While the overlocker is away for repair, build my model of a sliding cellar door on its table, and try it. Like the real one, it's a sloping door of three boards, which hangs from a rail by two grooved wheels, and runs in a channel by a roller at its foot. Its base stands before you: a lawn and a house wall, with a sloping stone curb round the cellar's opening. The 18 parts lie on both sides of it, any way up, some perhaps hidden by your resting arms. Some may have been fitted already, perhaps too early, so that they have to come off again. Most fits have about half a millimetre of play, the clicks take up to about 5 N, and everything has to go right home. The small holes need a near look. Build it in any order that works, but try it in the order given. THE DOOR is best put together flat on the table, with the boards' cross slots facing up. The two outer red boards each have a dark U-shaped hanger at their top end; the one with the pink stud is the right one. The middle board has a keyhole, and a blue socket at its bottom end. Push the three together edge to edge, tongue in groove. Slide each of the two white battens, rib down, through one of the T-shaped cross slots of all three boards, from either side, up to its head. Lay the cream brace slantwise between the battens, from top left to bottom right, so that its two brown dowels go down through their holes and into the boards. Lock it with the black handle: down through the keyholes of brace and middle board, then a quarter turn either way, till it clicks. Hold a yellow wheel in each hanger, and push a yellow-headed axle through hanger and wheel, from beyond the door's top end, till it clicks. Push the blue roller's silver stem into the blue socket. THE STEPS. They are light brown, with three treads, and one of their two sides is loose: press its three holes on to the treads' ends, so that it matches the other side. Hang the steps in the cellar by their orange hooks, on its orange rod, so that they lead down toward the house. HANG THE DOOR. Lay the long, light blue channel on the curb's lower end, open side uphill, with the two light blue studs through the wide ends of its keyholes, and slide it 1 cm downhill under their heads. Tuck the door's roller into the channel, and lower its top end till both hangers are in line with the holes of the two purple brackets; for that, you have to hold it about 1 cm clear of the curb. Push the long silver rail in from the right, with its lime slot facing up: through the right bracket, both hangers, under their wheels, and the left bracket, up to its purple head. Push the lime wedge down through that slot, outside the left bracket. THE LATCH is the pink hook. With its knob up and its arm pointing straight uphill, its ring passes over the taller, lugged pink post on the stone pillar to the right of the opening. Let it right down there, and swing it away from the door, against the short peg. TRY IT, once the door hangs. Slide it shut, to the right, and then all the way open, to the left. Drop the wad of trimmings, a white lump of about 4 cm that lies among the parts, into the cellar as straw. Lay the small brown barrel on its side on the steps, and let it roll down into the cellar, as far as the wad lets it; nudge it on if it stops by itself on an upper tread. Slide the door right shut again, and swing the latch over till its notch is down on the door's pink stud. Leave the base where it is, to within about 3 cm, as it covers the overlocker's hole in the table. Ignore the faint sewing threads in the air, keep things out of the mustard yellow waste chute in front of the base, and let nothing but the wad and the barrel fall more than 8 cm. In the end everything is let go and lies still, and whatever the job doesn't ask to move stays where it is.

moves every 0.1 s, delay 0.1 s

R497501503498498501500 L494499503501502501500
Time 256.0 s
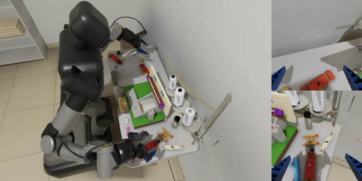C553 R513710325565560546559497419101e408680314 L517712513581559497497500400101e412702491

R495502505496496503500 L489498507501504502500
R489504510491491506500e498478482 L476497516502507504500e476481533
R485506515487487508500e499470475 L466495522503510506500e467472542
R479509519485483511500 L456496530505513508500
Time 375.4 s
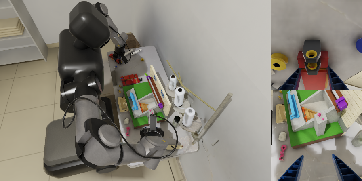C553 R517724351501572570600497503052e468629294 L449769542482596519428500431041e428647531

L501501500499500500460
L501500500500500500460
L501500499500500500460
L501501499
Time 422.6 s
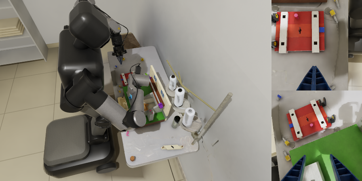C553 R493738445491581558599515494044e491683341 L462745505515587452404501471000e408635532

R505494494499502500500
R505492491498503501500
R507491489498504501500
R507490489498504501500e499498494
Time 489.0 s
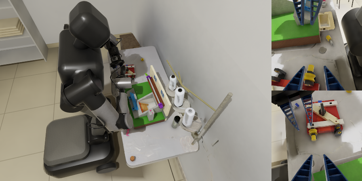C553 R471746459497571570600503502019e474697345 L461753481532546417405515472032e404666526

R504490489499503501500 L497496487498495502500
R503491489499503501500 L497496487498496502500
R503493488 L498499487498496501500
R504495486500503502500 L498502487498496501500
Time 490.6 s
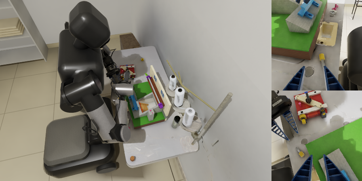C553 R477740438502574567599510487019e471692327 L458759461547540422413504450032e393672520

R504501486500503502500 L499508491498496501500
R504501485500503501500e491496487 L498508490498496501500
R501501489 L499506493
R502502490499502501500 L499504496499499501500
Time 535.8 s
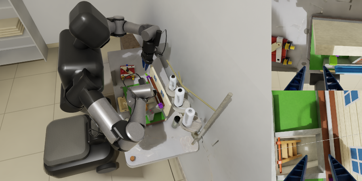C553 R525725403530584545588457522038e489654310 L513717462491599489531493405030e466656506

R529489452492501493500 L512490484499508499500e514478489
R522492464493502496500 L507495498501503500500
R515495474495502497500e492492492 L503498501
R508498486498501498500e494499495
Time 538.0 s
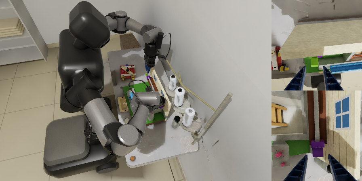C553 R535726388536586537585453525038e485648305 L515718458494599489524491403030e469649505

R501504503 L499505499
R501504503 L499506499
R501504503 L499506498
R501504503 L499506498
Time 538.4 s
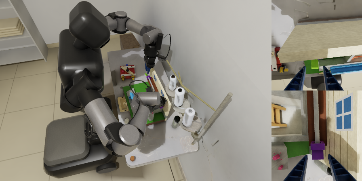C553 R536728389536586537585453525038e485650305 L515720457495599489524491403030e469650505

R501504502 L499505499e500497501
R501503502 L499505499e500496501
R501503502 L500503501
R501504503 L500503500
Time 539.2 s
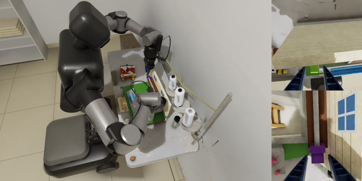C553 R537730390536586537585453525038e486652307 L514723457495599489524491403030e469650505

R501504502 L499505498
R500502502 L499504499
R499501502500499500462 L499503499500500500470
R499501501500499500462 L500502499500500500470
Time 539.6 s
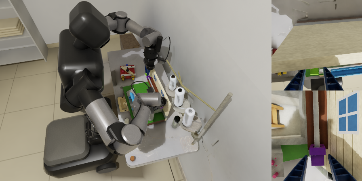C553 R537731390536586537585453526022e486653307 L514724457495599489524491403016e469650505

R499500501500500500478 L499501500501500500485
R500500501500500500479 L499501499500500500488
R500500501500500500479 L499501499500501500488
R499500501501500500479 L499501499500501500488
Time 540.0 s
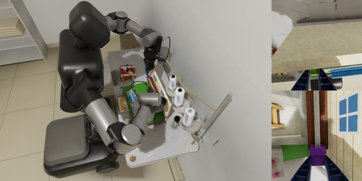C553 R538731390536586537585453526022e486653307 L514724457495599489524491403013e469650505

hold
hold
hold
hold
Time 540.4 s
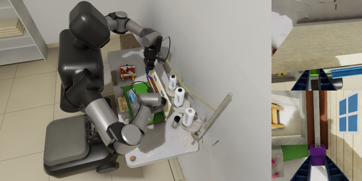C553 R538731390537585537584453525022e486653307 L514724457495599489524491403013e469650505

L498497499
L496494499
L492489499
L489484499
L489479498
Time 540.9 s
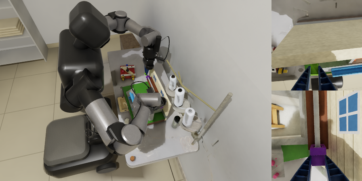C553 R537731391536585537584453525022e486653307 L512721457495599490524491403013e468649507

L489477498
L495484499
L501493501
L502498502
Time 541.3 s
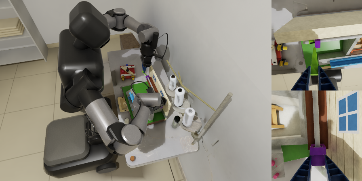C553 R537731391536585538585453525022e486653307 L508716456494599489523491403013e467646508

L501498502
L501498502
L502498501
L501498500
hold
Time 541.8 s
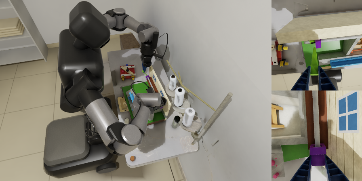C553 R537731391536585537585453525022e486653307 L509716456495599489523491403013e467646509

hold
hold
L498501504500500498490
L496502509500500497490
L493514517501501491490
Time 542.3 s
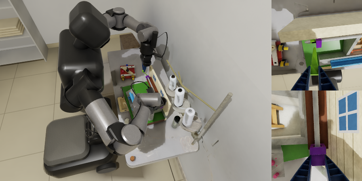C553 R537731391536585537585453525022e486653307 L508715458497599489523490403013e463646512

L490524523501503485490
L484537528502505481490
L484546531503505477490
L489549532504505477490
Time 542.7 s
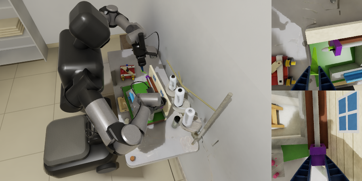C553 R537731391536585537585453525022e486653307 L506728469528596492514488402013e447649523

L495548532504505477490
L507545532504505477490
L514545533505504478490
L519544533506503478490
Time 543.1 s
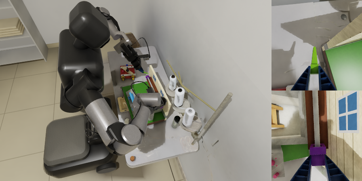C553 R537731391536585537585453525022e486653307 L512745483561579495502493400013e429659527

L518545530506503479490
L513542523505501484490
L507540517503500490490
L504528507501500495490
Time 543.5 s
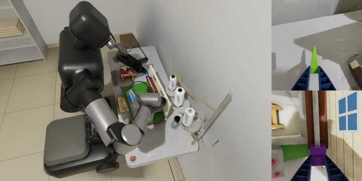C553 R537731391536585537585453525022e486653307 L520761493580560498497500400013e419675522

L499519504
L500508499
L499503500
hold
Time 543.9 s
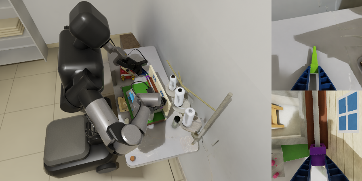C553 R537731391536585537585453525022e486653307 L520765494580560499498501400013e417681518

L499501499
L499501498
L499501498
hold
R501500497 L499505499500501501490
R502500494 L498509499501501502490
R502500494 L498507499
R502500494 L500504499
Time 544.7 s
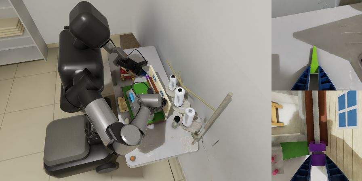C553 R538731389537585537584453525022e486652306 L519768494579561499497501400013e417682517

R502500492 L500505500
R501500495 L500503500
R501501495 L500502500
R502500493 L499503500
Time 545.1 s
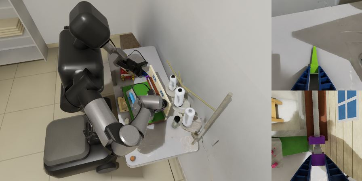C553 R539731387537585537584453525022e485650305 L519768494579561499497502400013e418683517

R502500490 L499502500
R502501491 L498502500
R501501495 L498502500
R501501495 L498502500500500501514
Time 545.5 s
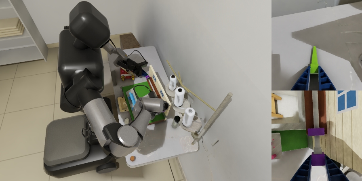C553 R540731383537585537584453525022e483648303 L519768494579561499497502400013e418683517

R501501492 L498502500500500501512
R501501494 L499502500500500501508
R500501495 L501499502
R501501494 L501499502
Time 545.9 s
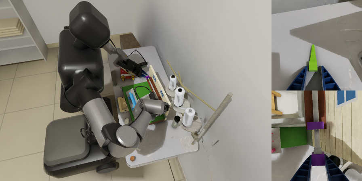C553 R541731381537585537584453525022e483647303 L519769493579562499497501400024e418683517

R501501494
R500501495
R499501495
R499501496
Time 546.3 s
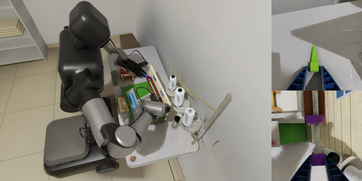C553 R542731378537585537584452525022e482646302 L519769494579562499497501400024e418683517

R500501497
R500501497
R499501497
R499501497
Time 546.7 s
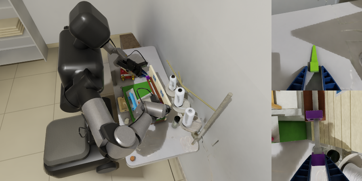C553 R542731377537585537584452525022e481645301 L519769494579562499497501400024e418683517

R499501497
R500501497
R499501498
R499501498
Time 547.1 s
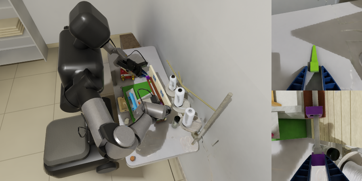C553 R543730375537585537584453525022e481644301 L519769494579562499497501400024e418683517

R499501498
R499501497
R499501497
R499501497
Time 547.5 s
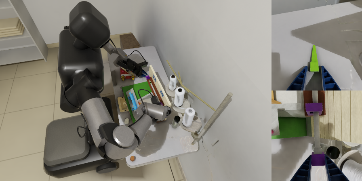C553 R543730374537585537584453525022e480643301 L519769494579562499497501400024e418683517

R499501498
hold
R499501501
R498501501
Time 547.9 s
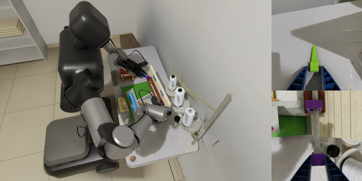C553 R543731373537585537585453525022e480643300 L519769494579562499497501400024e418682517

R498501501
R499501502
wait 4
R501500496 L498495500
R502500492 L496491500
R504500487 L490485500503501501500
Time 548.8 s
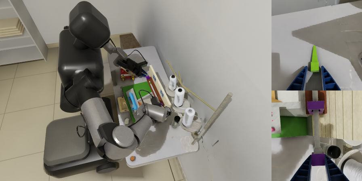C553 R543731373536585538584453526022e480642300 L519767494579562499497501400024e418680519

R505500485 L485482500506502503500
R506500482 L482484499512505507500
R507500481 L482486500517508509500
R507500478 L482490499519510511500
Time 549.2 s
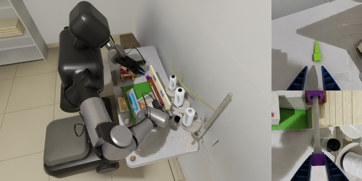C553 R545731367536585538584453526022e478639299 L511761495572569505490519402024e420672523

R507500477 L482493500521511513500
R508500474 L483494499521512515500
R508500474 L483494499520512516500
R509500472 L483493499519513516500
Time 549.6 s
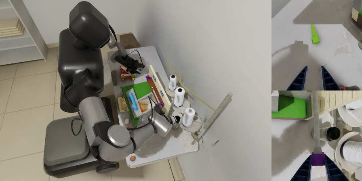C553 R548731357536585538584453526022e476637298 L502759496557580519467543416024e430666525

R509500472 L483494497518514516500
R509499472 L483494497516514517500
R509499472 L483494497515514518500
R509499473 L483494499515515519500
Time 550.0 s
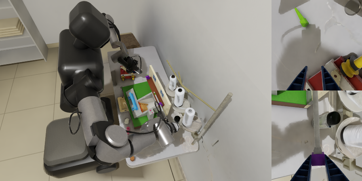C553 R551731347536585538584453526022e475635297 L493757497539587531438549439024e440663523

R509499473 L483495498514515520500
R508499475 L483494499512515520500
R508500476 L483494499511515521500
R507500478 L483495500510515522500
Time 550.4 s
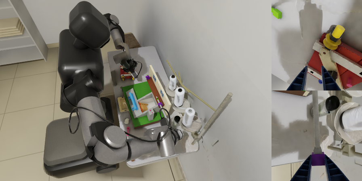C553 R554731337536585538584453526022e474636296 L485755497518589541413534464024e449662518

R507500480 L484495499508515522500
R506500483 L485495501507513520500
R505500485 L486496500505511518500
R504499487e497508499 L491497499503508513500
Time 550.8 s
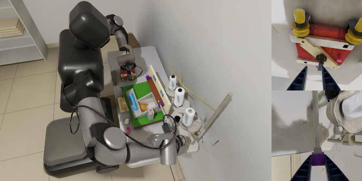C553 R556731330536585538584453526022e473637296 L477753497499588548401506486024e457661514

R504499489e498508499 L495498499502505508500e513492492
R502500494 L498500500501502504500e509493495
R500500498 L502500500
hold
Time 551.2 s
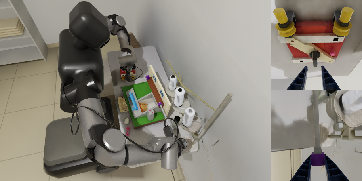C553 R557731328536585537585453525022e473639296 L476752498494586550401499490024e460660512

L500500498
L500500498
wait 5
L499508502499501499500
L499514504
L496511506
L498508507
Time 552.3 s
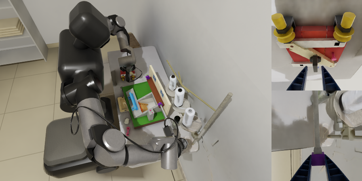C553 R557731327536585537585453525022e473639296 L476756498496587549400500491024e459660512

L499509506e502498499
L499508506e502498499
L500505505
L500505505
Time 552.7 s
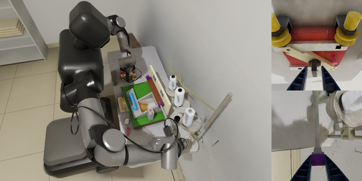C553 R557731327536585537585453525022e473639296 L476759500496587549400500491024e459661512

L499505504
L499505504
L499506504
L499505504
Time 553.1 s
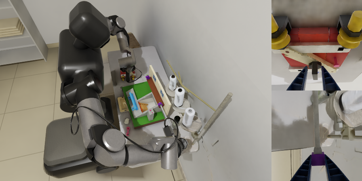C553 R557731327536585537585453525022e473639296 L476760501496587549400500491024e459661512

L499503503500500500476
L499501502500500500476
L499500502501500500490
L499500502501500500492
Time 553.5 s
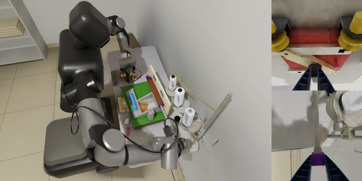C553 R557731327536585537585453525022e473639296 L476761501496587549400500491010e459661512

L499500502500500500492
L499500501500500500492
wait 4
L499495501
L499490501
L502477497500498499492
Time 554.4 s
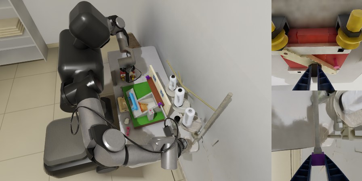C553 R557731327536585537585453525022e473639296 L474760501495587549400500491010e459660513

L506468493499496497492
L511462482497491492492
L513460474496486489492
L517460464494483487492
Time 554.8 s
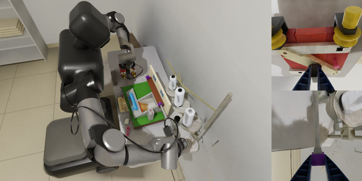C553 R557731327536585537585453525022e473639296 L476745495496589546403508477010e460653513

L519460459494479486492e518477489
L520462455493478486492e522474484
L522462454493478485492
L521468452492478486492
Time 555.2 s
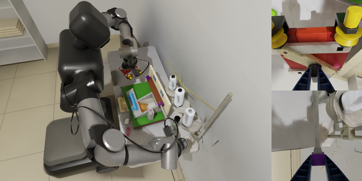C553 R557731327536585537585453525022e473639296 L483730478500593537421523444010e467646508

L520474449492478488492
L521480447492477489492e522482470
L522483444491476489492e522479467
L523484446492477489492
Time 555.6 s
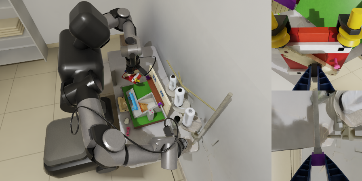C553 R557731327536585537585453525022e473639296 L491722456505596528451526417010e475642498

L521485444491477490492
L521485443490476491492
L521485443490476492492e512488465
L520485443490476493492e511486464
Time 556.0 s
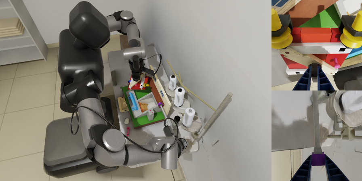C553 R557731327536585537585453525022e473639296 L499716434509598517489518402010e481640484

L521484444490476492492
L518491449490478494492
L516497454491481495492
L511507469494487497492
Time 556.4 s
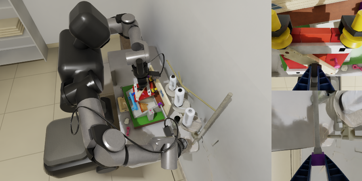C553 R557731327536585537585453525022e473639296 L507714414513599509524505403010e484638472

L507515479496493498492
L503516491498496500492
L500513497
L501507498
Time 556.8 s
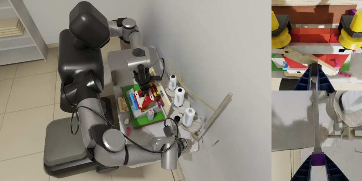C553 R557731327536585537585453525022e473639296 L509719409514599506530502405009e484641468

L500502498
L501499497
L501499498
L501499498
L501499498
L500499498
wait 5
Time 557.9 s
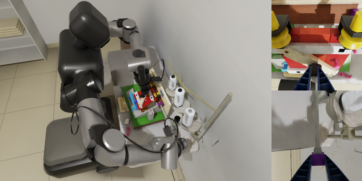C553 R557731327536585537585453525022e473639296 L509720408514599506530501405009e484642468

L502504500
L503508501500499498492
L503512503
L502513503500499499492
L503513503
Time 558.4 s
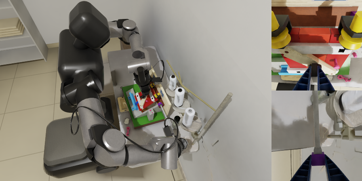C553 R557731327536585537585453525022e473639296 L510723408517598505531500405009e484644468

L502513503500499500492
L498512502499499502492
L495511501499500504492
L495509500499500505492
